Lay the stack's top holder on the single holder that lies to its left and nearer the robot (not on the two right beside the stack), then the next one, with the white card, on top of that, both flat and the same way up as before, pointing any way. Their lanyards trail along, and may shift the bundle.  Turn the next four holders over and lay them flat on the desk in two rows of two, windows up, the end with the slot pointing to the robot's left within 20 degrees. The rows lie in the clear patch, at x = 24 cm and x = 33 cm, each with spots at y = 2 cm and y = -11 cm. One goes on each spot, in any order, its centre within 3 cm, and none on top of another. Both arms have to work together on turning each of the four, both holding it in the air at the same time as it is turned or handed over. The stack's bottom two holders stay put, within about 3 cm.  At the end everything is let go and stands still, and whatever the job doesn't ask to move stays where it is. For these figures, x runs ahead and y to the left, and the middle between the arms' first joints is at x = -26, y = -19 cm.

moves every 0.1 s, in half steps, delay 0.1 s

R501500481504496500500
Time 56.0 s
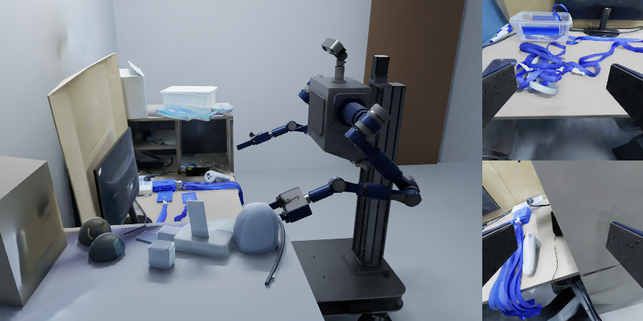C520 R495679799407537493505531595087e638663811 L514681601408539491490499600086e657663614

R501500462509490499500 L499496497
R503498435515482499500 L499496497
R503496416522478499500
R493496397524474498500
R483498385527472497500
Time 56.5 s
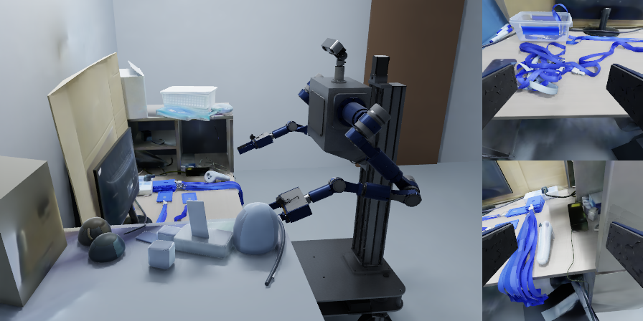C520 R496679783409540485491517598087e634665808 L514681601408539491490499600086e657663614

R453498395522478498500e416540420
R428500407517482495500
R404502431510492495500
R392502447506498496500
R386502458503500497500
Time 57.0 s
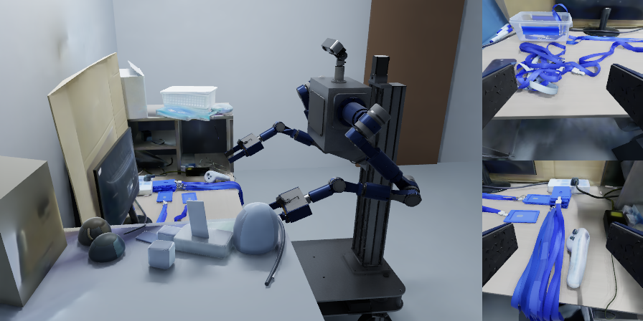C520 R476681759415548479477501597087e607673788 L514681601408539491490499600086e657663614

R385504466501502496500
R383504465501502496500
R383502465501502496500
R385502466501502496500
R385502466501502496500
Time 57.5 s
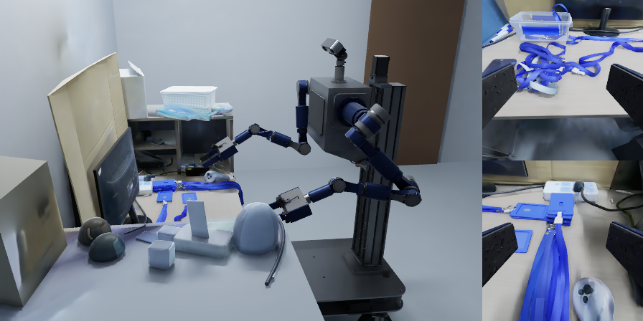C520 R447684751416551482479500598087e579671776 L514681601408539491490499600086e657663614

R385504466501504496500
R387506467501504496500
R405524469
R417538476501500498500
R444546484
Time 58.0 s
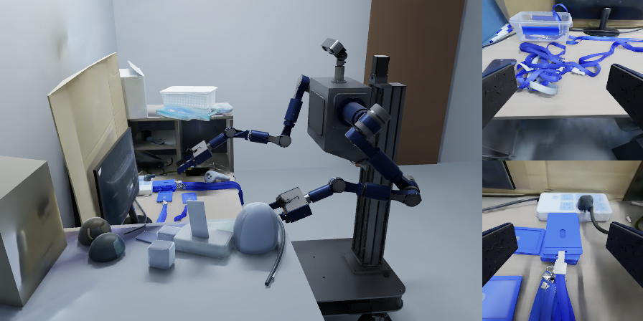C520 R417691743418555484482501598087e553658770 L514681601408539491490499600086e657663614

R465546491
R479538492
R488522493
R493506495
hold
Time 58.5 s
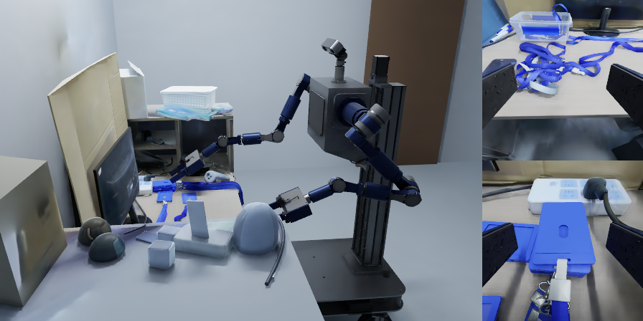C520 R412699742418555485482500598087e546654771 L514681601408539491490499600086e657663614

R499496497
R499498497
R500498496
hold
hold
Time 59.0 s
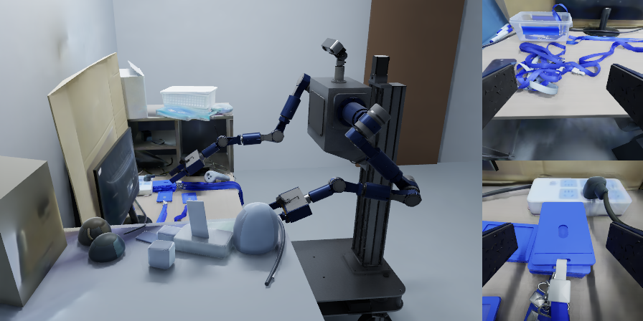C520 R411699742418555485482501598087e545653772 L514681601408539491490499600086e657663614

hold
R496508500
R492516499
R492516499
R492512499
R496506499
hold
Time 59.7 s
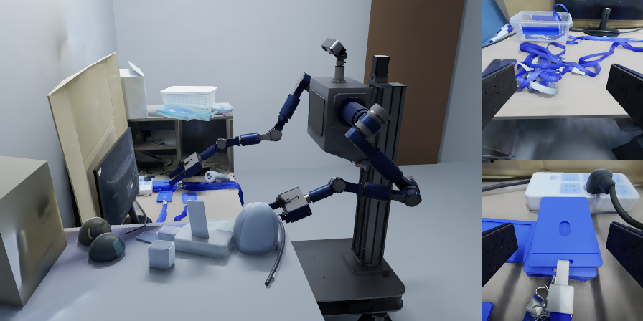C520 R410703741418555484481500598087e543652772 L514681601408539491490499600086e657663614

hold
hold
R498502499
hold
hold
hold
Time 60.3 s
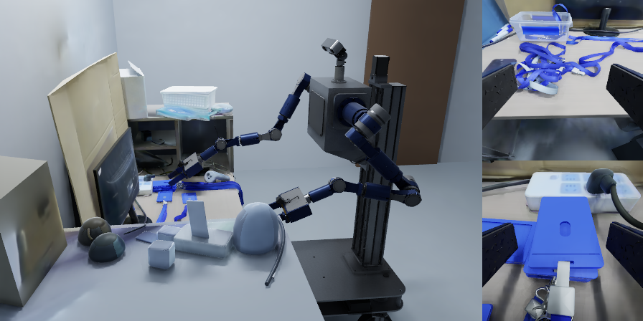C520 R410703741418555484482500598087e543652772 L514681601408539491490499600086e657663614

hold
hold
R500502500
R500504500
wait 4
R499500502500500500472
R500500500500500500471
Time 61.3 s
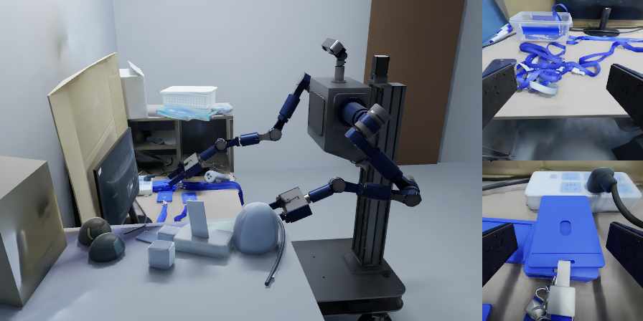C520 R410703741418555484482500598077e543652772 L514681601408539491490499600086e657663614

R500500500500500500490
R500500500500500500492
R500500500500500500492
R500500500500500500492
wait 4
R505484498
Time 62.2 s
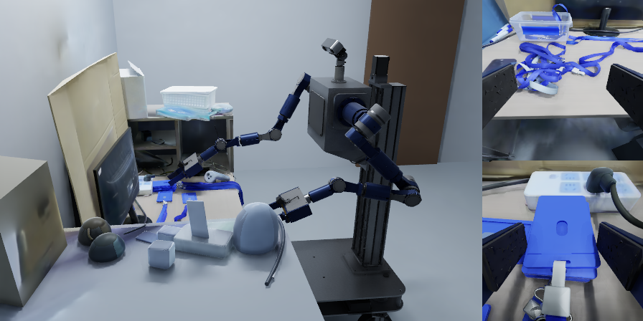C520 R410703741418555484482500598067e543652772 L514681601408539491490499600086e657663614

R509468499
R534470478501496498490
R558478459501494496490
R577494441502492494490
R589504431502490494490
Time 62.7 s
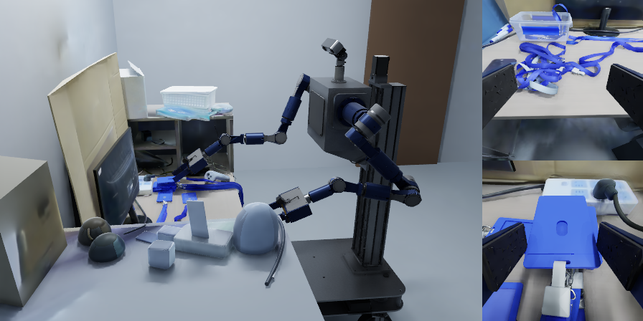C520 R418696736419556483479500598067e551655768 L514681601408539491490499600086e657663614

R593508428500490494490
R591510431502490494490
R574524444501492496490
R556538457501496496490
R538538471
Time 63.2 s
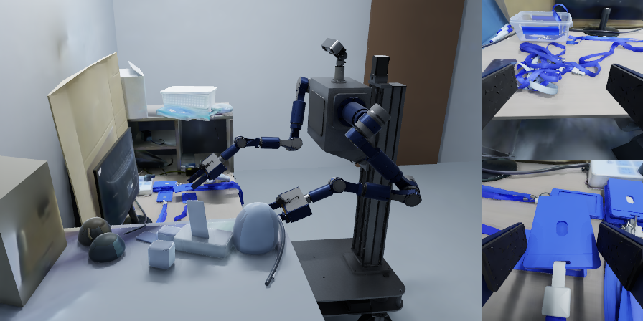C520 R440700719423560477471499596067e567660760 L514681601408539491490499600086e657663614

R521532482
R509516493
R503504499
hold
hold
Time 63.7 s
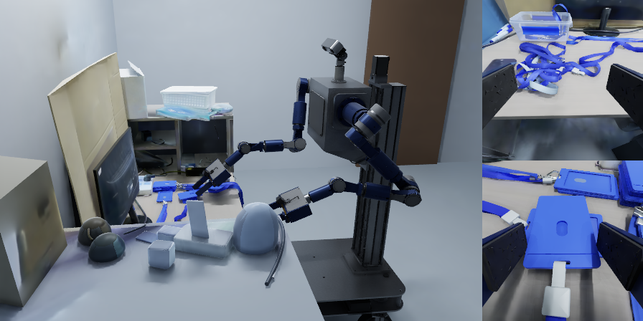C520 R444706715424561477470499596067e571661758 L514681601408539491490499600086e657663614

hold
hold
hold
hold
hold
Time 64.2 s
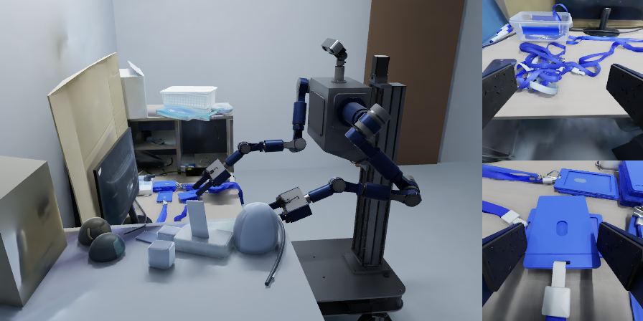C520 R444706715424561477470499596067e571661758 L514681601408539491490499600086e657663614

hold
hold
hold
R500510500
R500522500
R500516500500500500520
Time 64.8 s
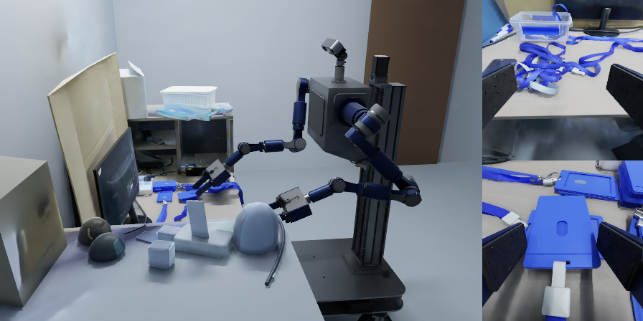C520 R444707715424560477470499596067e571661758 L514681601408539491490499600086e657663614

R500504500500500500520
R500500500500500500507
hold
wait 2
R500480500
R499462502
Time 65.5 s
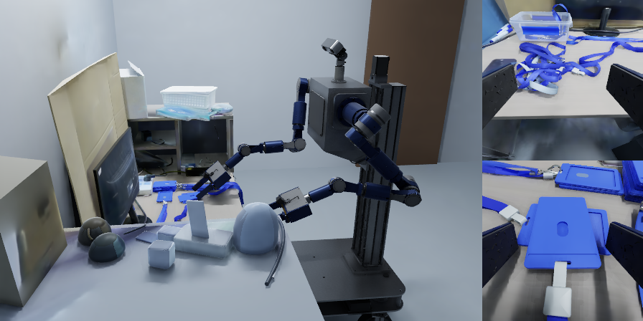C520 R444708715424561477471499596086e570661759 L514681601408539491490499600086e657663614

R474454524499502502500
R452452544499504504500
R426462567498508506500
R413476581498510506500
R409480586498510506500
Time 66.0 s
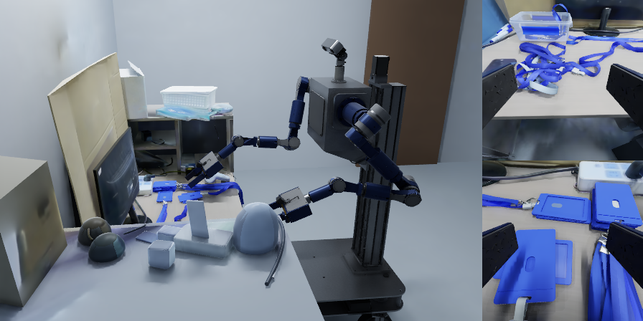C520 R433697726421558479475500597086e563659762 L514681601408539491490499600086e657663614

R409478586498510506500
R423502563498508506500
R437526539500506504500
R461532518
R480528503
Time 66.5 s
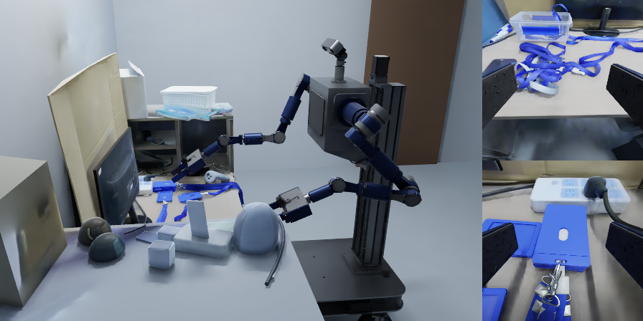C520 R413699742418555485482500598086e547655771 L514681601408539491490499600086e657663614

R490514498
hold
hold
hold
hold
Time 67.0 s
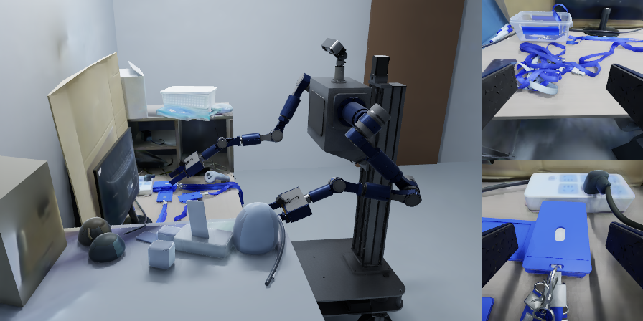C520 R411702742418555485482500598086e544653772 L514681601408539491490499600086e657663614

R498506499
R496512500
R496514500
R496512500
R498506499
hold
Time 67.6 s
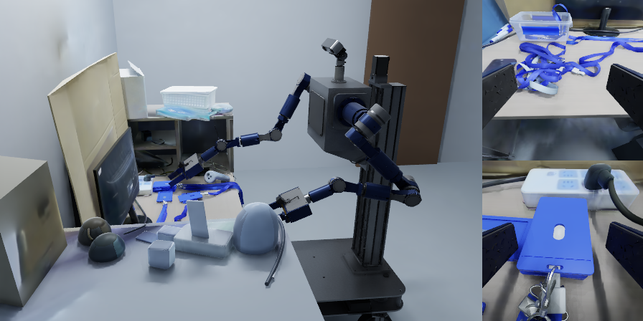C520 R410704742418555485482500598086e543652773 L514681601408539491490499600086e657663614

hold
hold
R498500499500500500472
R498500499500500500472
R500500500500500500491
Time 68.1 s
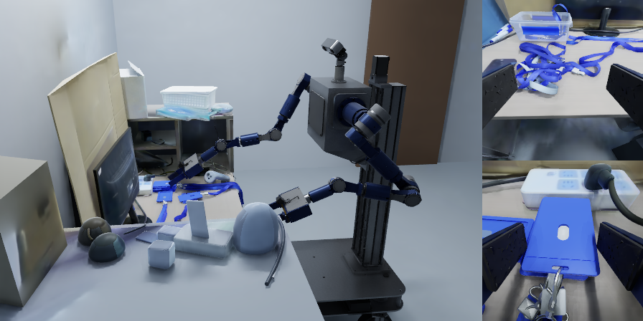C520 R410704742418555485482500598067e543652773 L514681601408539491490499600086e657663614

R500500500500500500491
R500500500500500500491
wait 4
R505484498
R510468497
R531468479499490497490
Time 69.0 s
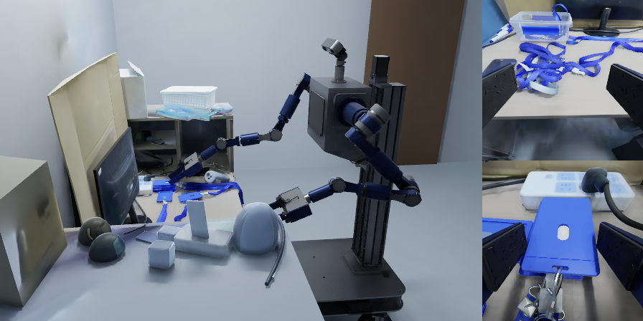C520 R410701743417554485482500598067e544653773 L514681601408539491490499600086e657663614

R553476460500480494490
R572486443501474492490
R584494433503470492490
R588498428501468492490
R587500432501468492490
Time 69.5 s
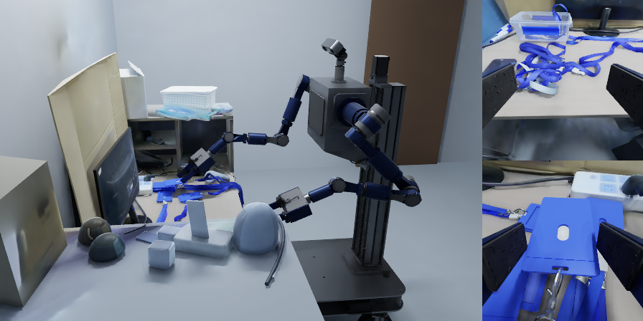C520 R427696728426559468461501592067e552660774 L514681601408539491490499600086e657663614

R569518445502478494490
R553534455501488496490
R534534472501494498490
R521530484
R509516493
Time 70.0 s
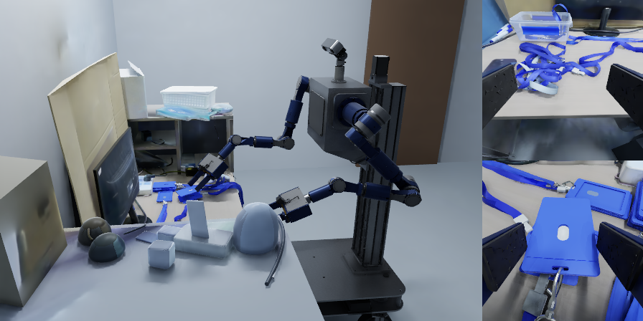C520 R442702717434562458448502585067e559664776 L514681601408539491490499600086e657663614

R503504499
hold
hold
hold
hold
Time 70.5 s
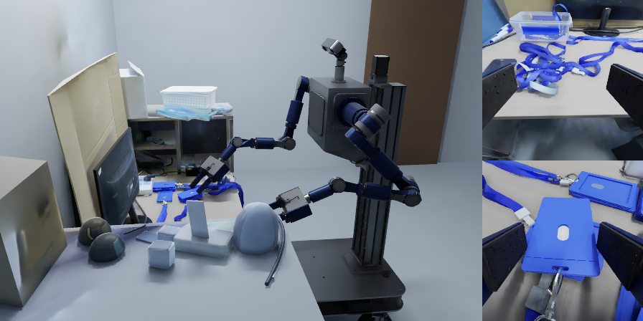C520 R443704716434563458448502585067e560664776 L514681601408539491490499600086e657663614

hold
R500510500
R500522500
R500514500500500500520
R501504498500500500520
R498500499500500500506
hold
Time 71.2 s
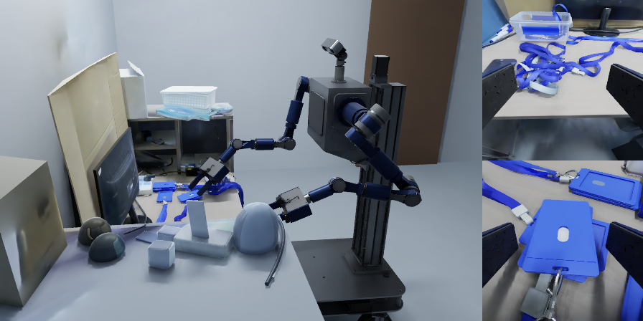C520 R443706716434562458448502585086e560664776 L514681601408539491490499600086e657663614

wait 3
R500482500
R500464500
R477458521499510502500
R454454543498518506500
R433468565497528508500
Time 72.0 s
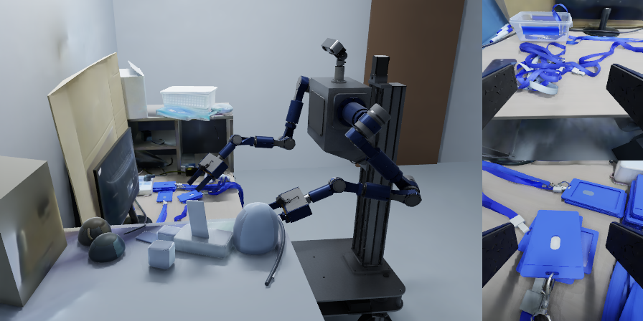C520 R440700719432562461452502588086e559663774 L514681601408539491490499600086e657663614

R418484578499536508500
R415490581499536508500
R417490580499534508500
R430510557500524506500
R444530531499514504500
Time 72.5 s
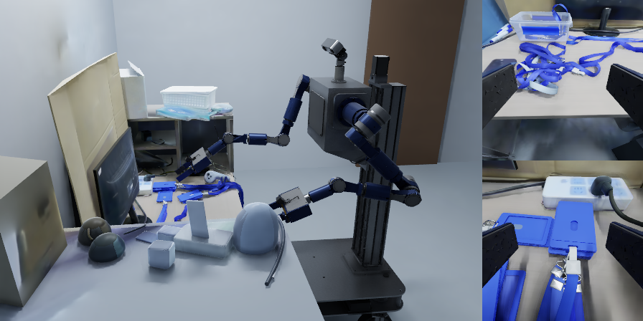C520 R418696740418556484481500598086e552657769 L514681601408539491490499600086e657663614

R465534513499508502500
R480528501
R492514499
hold
hold
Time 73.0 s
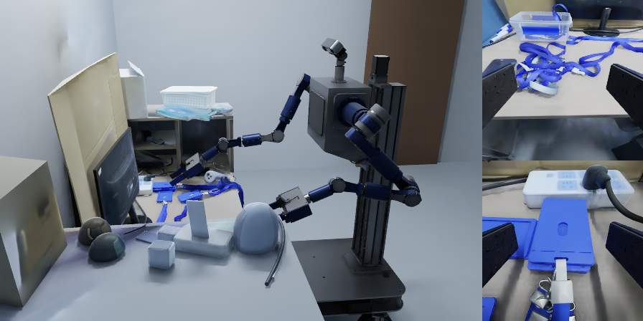C520 R412703741417555488486501599086e546653769 L514681601408539491490499600086e657663614

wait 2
R496506499
R492512499
R491514501
R492514499
R496506499
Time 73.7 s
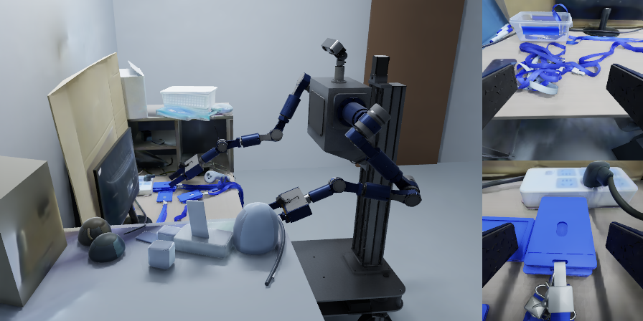C520 R410705741417555488486501599086e544652770 L514681601408539491490499600086e657663614

hold
hold
hold
hold
R500502500500500500472
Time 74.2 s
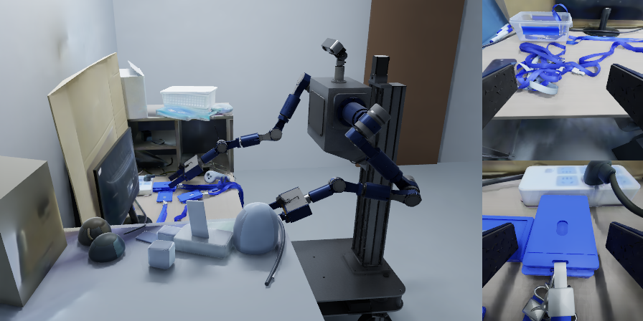C520 R410706741417555488486501599086e543651770 L514681601408539491490499600086e657663614

R500500500500500500472
R500500500500500500491
R500502500500500500492
R500500500500500500492
R500500500500500500492
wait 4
R504480501 L485498518509502499500
R506462500 L470494536517502495500
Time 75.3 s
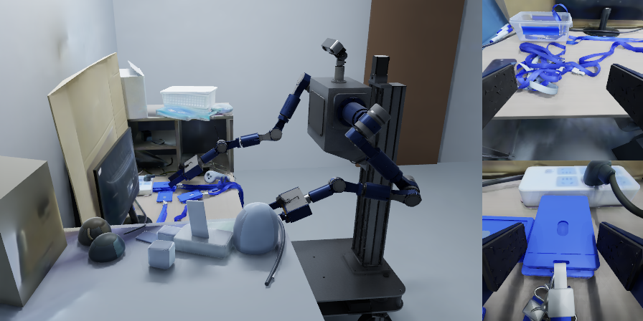C520 R410705742417555488486501599067e544651770 L514681602408539492490497600086e655664614

R516452487482498496490 L456488550523504496500
R526446476466498494490 L447484562529504496500
R531456469456500492490 L436480576536506494500
R533470463450500490490 L423478587543506492500e382538495
R532472460450500490490 L419476592543506492500
